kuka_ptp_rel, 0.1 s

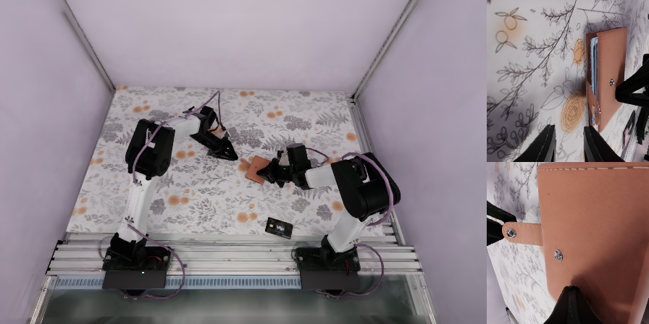R joints 20 102 35 18 -36 56, 309 -94 26, 31 73 -62, -25 -56 -79, 0. L joints -22 138 99 -48 54 2, 374 8 28, -26 -77 -59, -30 -51 80, 21. Camera -110 4 850, 49 -4 -87, 0 -100 4

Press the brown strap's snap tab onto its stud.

L: PTP_REL {A1 -0.02, A2 0.25, A3 -0.20, A4 0.52, A5 0.19, A6 0.00}
L: GRIP(21.0)
